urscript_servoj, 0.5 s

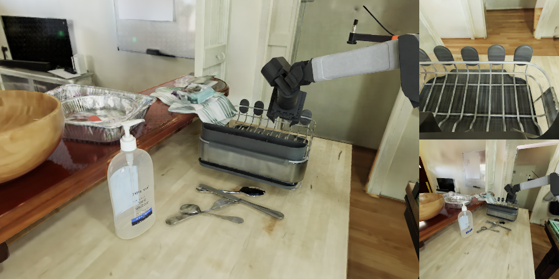R joints -24 130 109 -34 43 49, 462 -302 136, 12 -79 -60, -99 -10 -7, 50. Camera 325 557 474, 38 -81 -44, -90 -44 4
servoj([-0.4128, 2.2654, 1.9098, -0.5964, 0.7461, 0.8471])
rq_move(83)

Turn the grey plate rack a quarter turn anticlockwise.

servoj([-0.4212, 2.2944, 1.9133, -0.5986, 0.7737, 0.8756])
